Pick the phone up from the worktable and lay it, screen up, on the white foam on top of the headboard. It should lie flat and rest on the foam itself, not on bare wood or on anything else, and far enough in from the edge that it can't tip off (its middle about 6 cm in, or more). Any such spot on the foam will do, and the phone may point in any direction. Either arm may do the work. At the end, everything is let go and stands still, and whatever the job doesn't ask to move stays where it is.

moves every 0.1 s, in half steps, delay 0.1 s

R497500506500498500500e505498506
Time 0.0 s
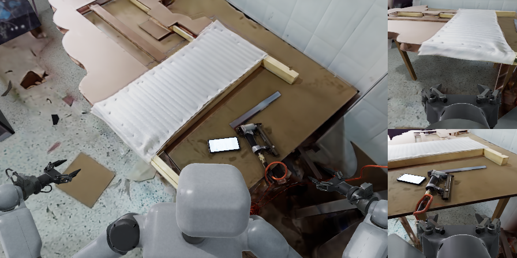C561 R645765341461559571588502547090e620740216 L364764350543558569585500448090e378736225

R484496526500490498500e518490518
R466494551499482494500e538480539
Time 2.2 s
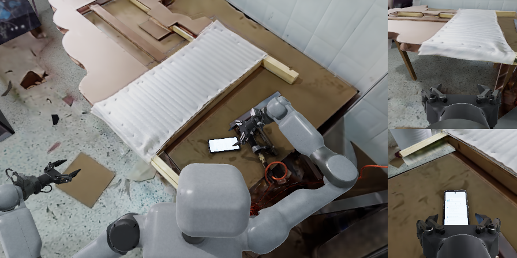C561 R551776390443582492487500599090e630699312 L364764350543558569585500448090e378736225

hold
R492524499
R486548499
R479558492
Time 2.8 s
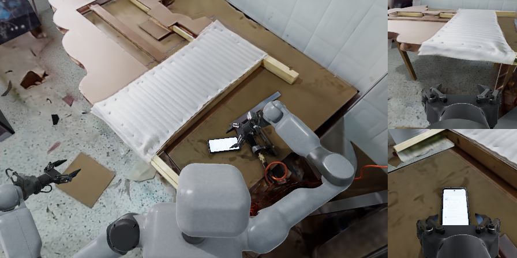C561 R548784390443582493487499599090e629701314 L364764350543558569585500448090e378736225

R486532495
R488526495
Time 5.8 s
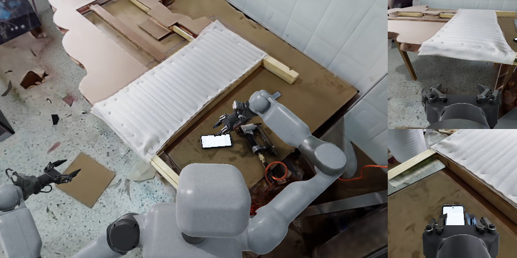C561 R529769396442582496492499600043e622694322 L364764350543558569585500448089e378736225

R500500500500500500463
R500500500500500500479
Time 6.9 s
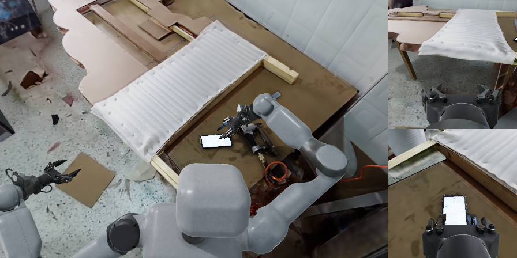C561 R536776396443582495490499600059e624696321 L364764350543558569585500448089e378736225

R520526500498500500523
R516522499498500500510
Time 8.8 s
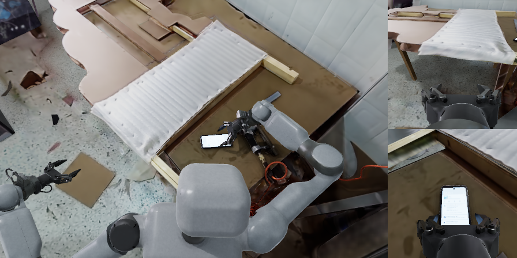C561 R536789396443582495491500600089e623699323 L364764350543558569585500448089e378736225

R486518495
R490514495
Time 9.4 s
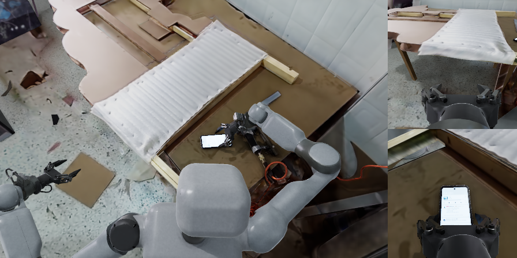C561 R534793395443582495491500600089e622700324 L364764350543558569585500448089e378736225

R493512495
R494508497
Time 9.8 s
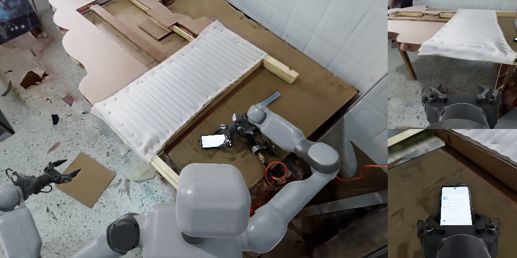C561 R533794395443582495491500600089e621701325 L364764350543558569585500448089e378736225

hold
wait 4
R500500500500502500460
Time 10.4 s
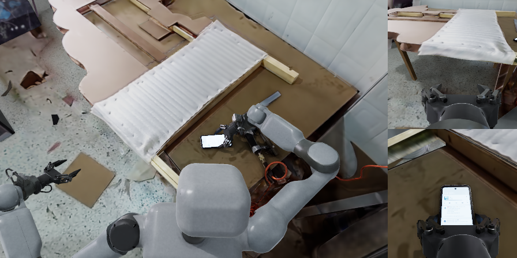C561 R533795395443582494490500600089e621701325 L364764350543558569585500448089e378736225

R500500500500502500460
R500500500500500500460
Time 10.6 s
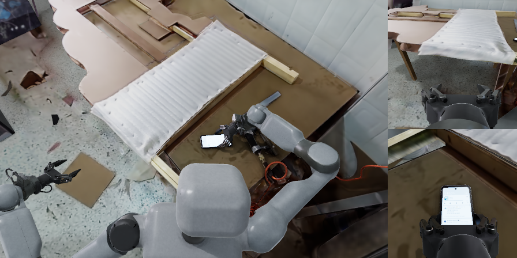C561 R533795395443582495491500600081e621701325 L364764350543558569585500448089e378736225

R500500500500500500460
R500500500500500500460
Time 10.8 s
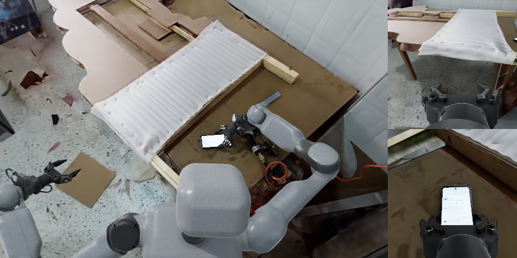C561 R533795395443582495491500600082e621701325 L364764350543558569585500448089e378736225

R498466502
R494434505
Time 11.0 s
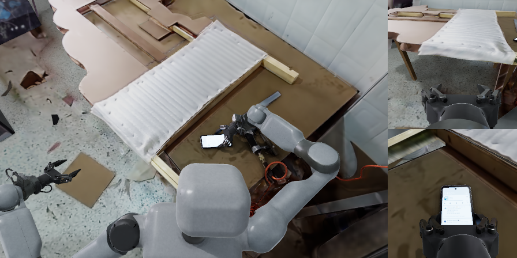C561 R533794394443582494491501600082e621700325 L364764350543558569585500448089e378736225

R476400522
R461388534504502502490
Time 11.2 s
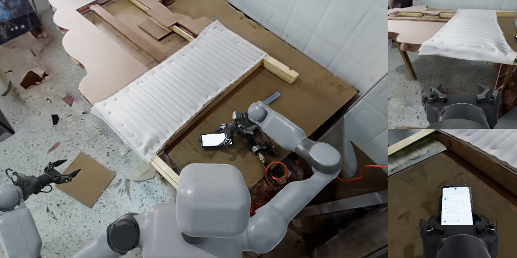C561 R532788394443582493491502600082e621698324 L364764350543558569585500448089e378736225

R448398543506506503490
R442416545506506503490
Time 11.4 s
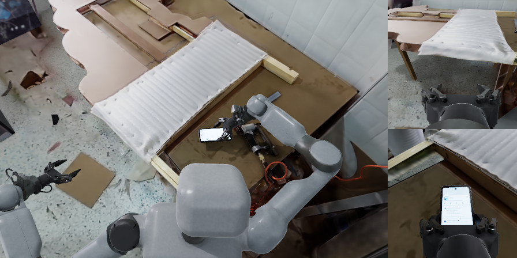C561 R528777398443582495493501600082e619695325 L364764350543558569585500448089e378736225

R462454527
R483480512
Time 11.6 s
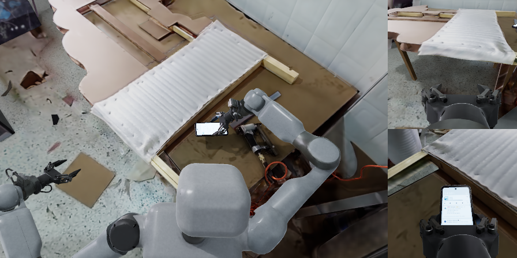C561 R524771401442581497495500600082e617692327 L364764350543558569585500448089e378736225

R496496504
R498496504
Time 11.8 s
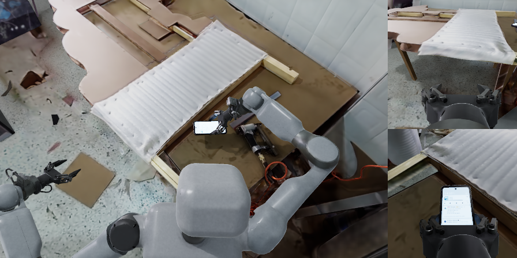C561 R523770402442581498495499600082e616692328 L364764350543558569585500448089e378736225

R496496502
R496496502
R498496502
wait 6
R477486516500502500490
R457474532
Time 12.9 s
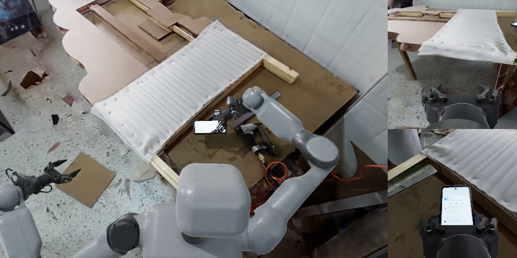C561 R522769403442581498496499600082e615691328 L364764350543558569585500448089e378736225

R454474528502502500490
R454482528502502500490
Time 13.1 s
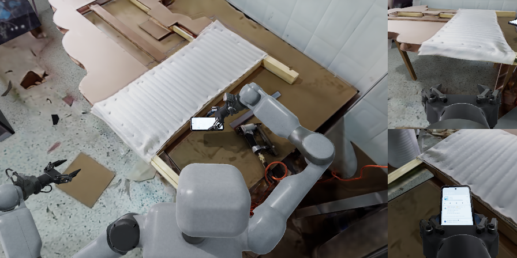C561 R518766406442581499497499600082e612690331 L364764350543558569585500448089e378736225

R449486537500504502490
R441486539
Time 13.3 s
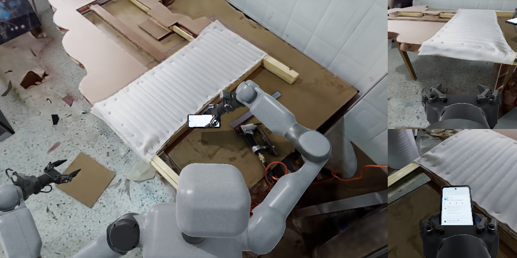C561 R513764410441581500498498600082e609690334 L364764350543558569585500448089e378736225

R441494537502504500490
R437498540502504500490
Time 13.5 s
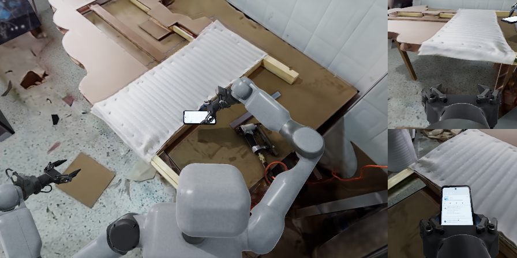C561 R508762414441580502500498600082e604689337 L364764350543558569585500448089e378736225

R441500537500504502490
R439506540
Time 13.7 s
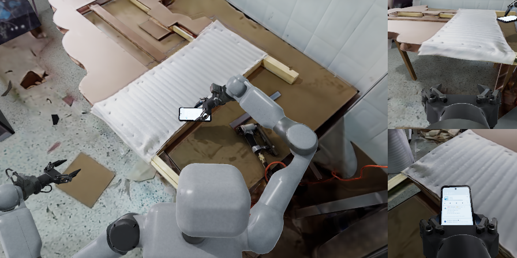C561 R502761418440580503502497600082e599690340 L364764350543558569585500448089e378736225

R439510540500504500490e439500532
R439512538500506500490e438498530
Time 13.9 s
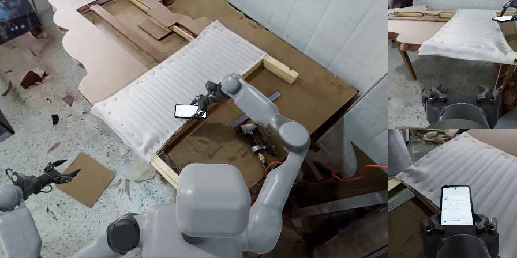C561 R496761423440580504503497600082e594690344 L364764350543558569585500448089e378736225

R443520537
R443526539502504500490
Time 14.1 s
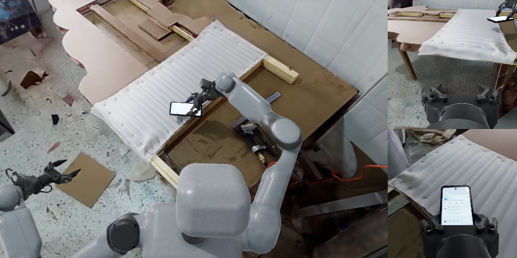C561 R490762427439579506505497600082e588690347 L364764350543558569585500448089e378736225

R445528535
R452528526500502500490
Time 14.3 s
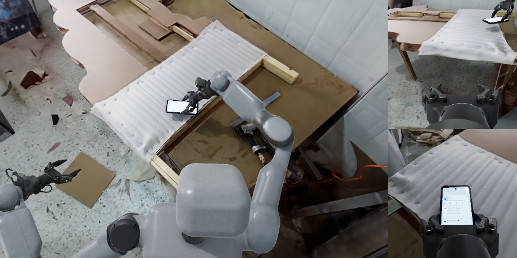C561 R485764431439579507507496600082e582692349 L364764350543558569585500448089e378736225

R460528524
R468528519
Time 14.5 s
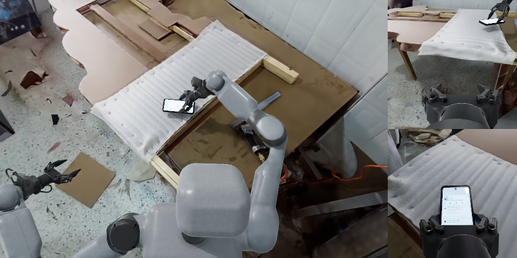C561 R480766434439579508508496600082e577694351 L364764350543558569585500448089e378736225

R475524514500502500490
R487516507
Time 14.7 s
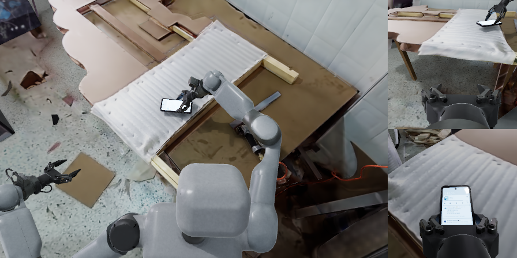C561 R477769436439579508508496600082e573696353 L364764350543558569585500448089e378736225

R490514503
R492516505
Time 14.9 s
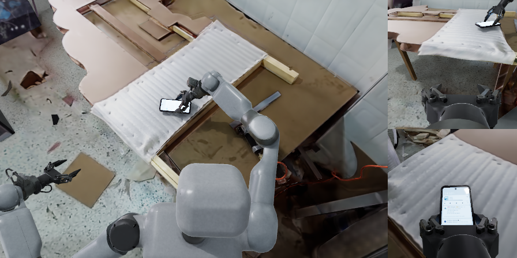C561 R476770437439579509509495600082e572697353 L364764350543558569585500448089e378736225

R492518503
R494518503
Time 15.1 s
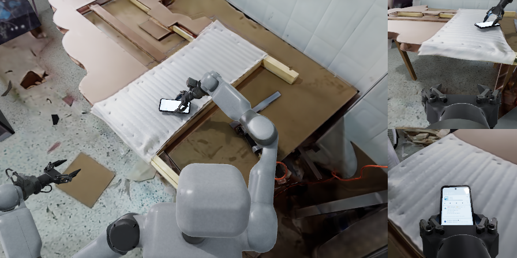C561 R475771437439579509509496600082e571698353 L364764350543558569585500448089e378736225

R494516505
R496516504
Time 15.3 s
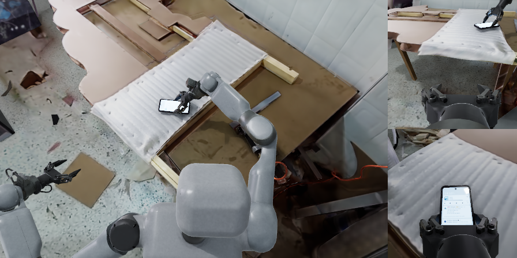C561 R475772437439579509509496600082e570698354 L364764350543558569585500448089e378736225

R496514502
R496516502
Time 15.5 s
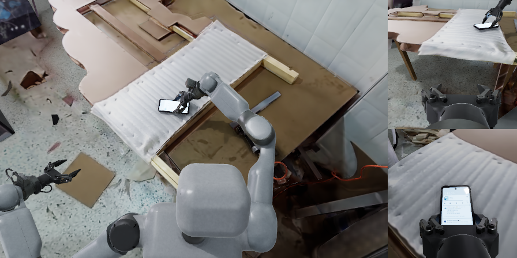C561 R474773438439579509509496600082e569699354 L364764350543558569585500448089e378736225

R498512500
R502510498
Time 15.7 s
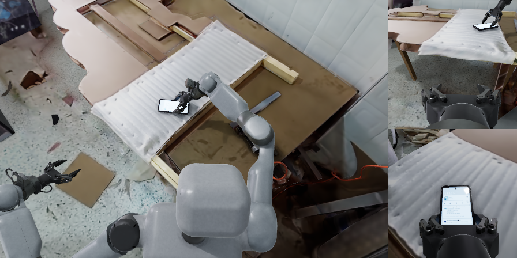C561 R474774438439579509509496600082e568700354 L364764350543558569585500448089e378736225

R502506500
R502506500
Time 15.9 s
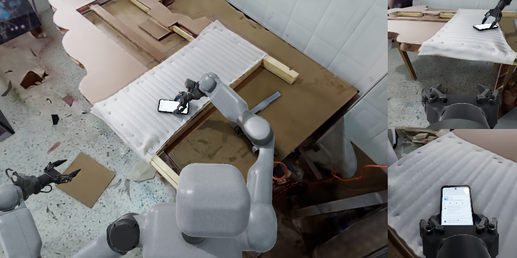C561 R474774438439579509509496600082e568700354 L364764350543558569585500448089e378736225

R502506498
R502506498
R502504498
hold
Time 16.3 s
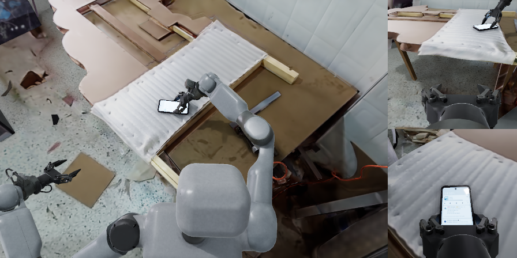C561 R474774438439579509509496600082e568700354 L364764350543558569585500448089e378736225

R502502500500500500514
R502500502500500500509
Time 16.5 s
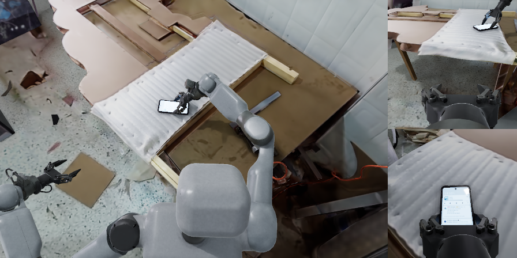C561 R474775438439579509509496600082e568700354 L364764350543558569585500448089e378736225

R502500502500500500507
hold
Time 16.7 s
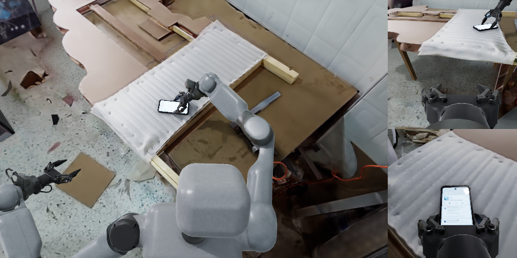C561 R474774438439579509509496600088e568700354 L364764350543558569585500448089e378736225

hold
hold
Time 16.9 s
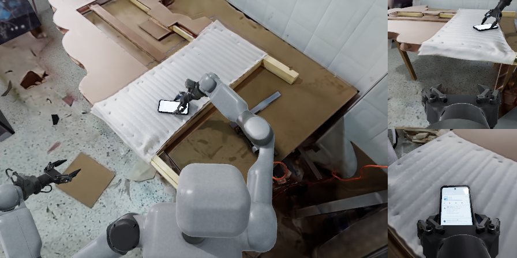C561 R474774438439579509509496600089e568700354 L364764350543558569585500448089e378736225

hold
R512482499
R524462498
R540448502
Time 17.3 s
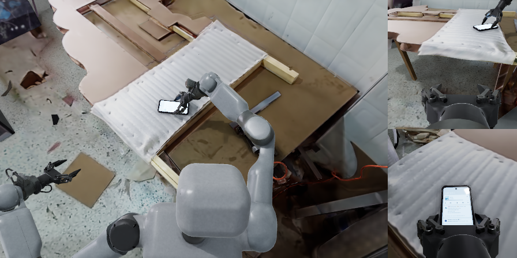C561 R475773438439579508508496600089e569699354 L364764350543558569585500448089e378736225

R550448502
R552458501
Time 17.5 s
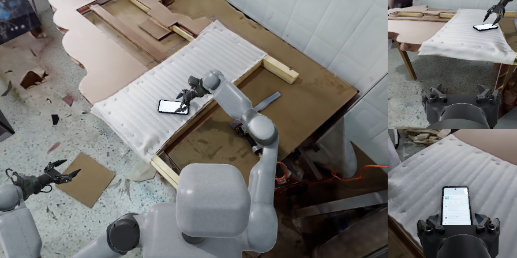C561 R479768437439579508508496600089e572696353 L364764350543558569585500448089e378736225

R548466502
R528482501
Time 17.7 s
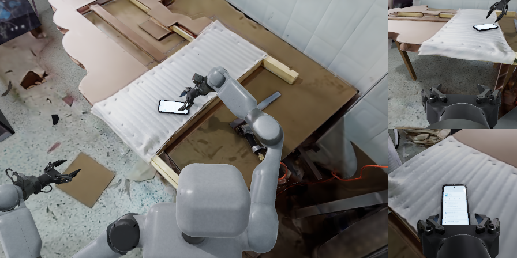C561 R484764437439579508508496600089e575694352 L364764350543558569585500448089e378736225

R510492501
hold
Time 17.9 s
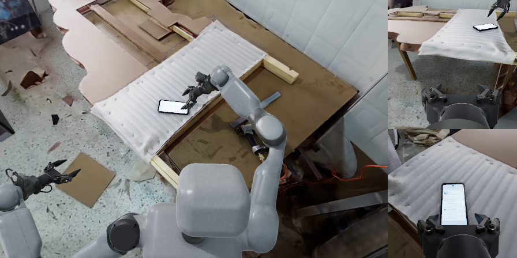C561 R486762438439579509509496600089e577693351 L364764350543558569585500448089e378736225

hold
hold
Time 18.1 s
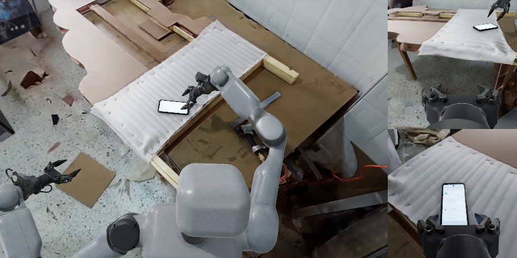C561 R486762438439579509509496600089e577693351 L364764350543558569585500448089e378736225

hold
hold
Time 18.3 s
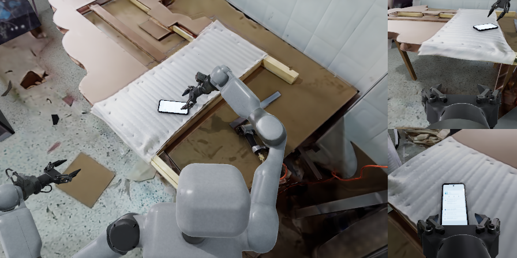C561 R486762438439579509509496600089e577693351 L364764350543558569585500448089e378736225

hold
hold
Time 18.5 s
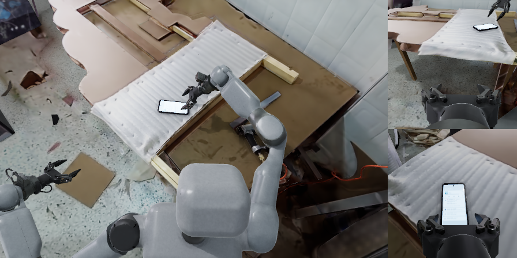C561 R486762438439579509508496600089e577693351 L364764350543558569585500448089e378736225

hold
hold
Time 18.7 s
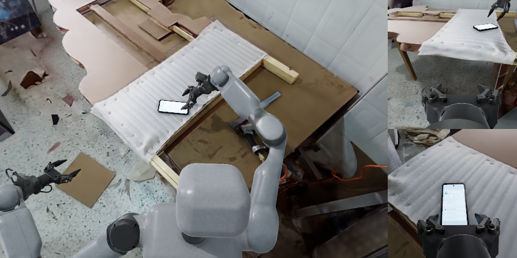C561 R486762438439579509508496600089e577693351 L364764350543558569585500448089e378736225

hold
hold
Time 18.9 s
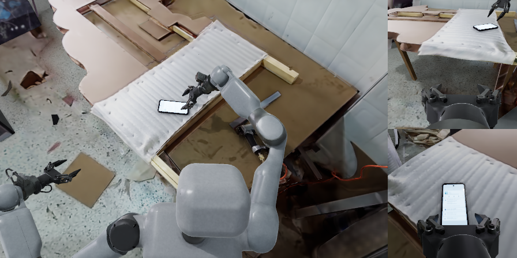C561 R486762437439579509509496600089e577693351 L364764350543558569585500448089e378736225

hold
hold
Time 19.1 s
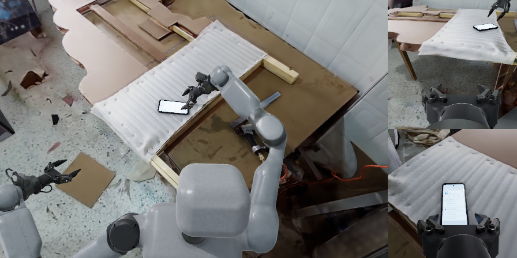C561 R486762437439579509509496600089e577693351 L364764350543558569585500448089e378736225

done
